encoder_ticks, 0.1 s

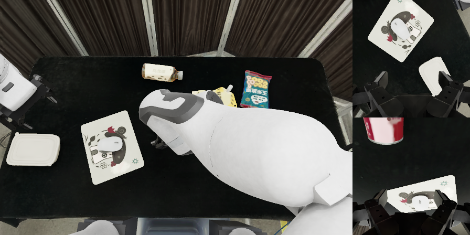R joints 17 11 20 -142 74 157 12, 386 82 94, 1 55 -84, -100 -1 -2, 80. L joints 0 -31 16 -145 11 113 83, 357 377 306, -3 2 -100, -88 48 3, 85. Camera 148 -11 845, 37 2 -93, 5 -100 0
2240,2168,2277,428,2893,3829,2179,80,2051,1691,2233,399,2172,3332,2997,85

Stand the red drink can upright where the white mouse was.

2180,2137,2255,398,2968,3741,2052,80,2051,1691,2233,399,2172,3332,2997,85
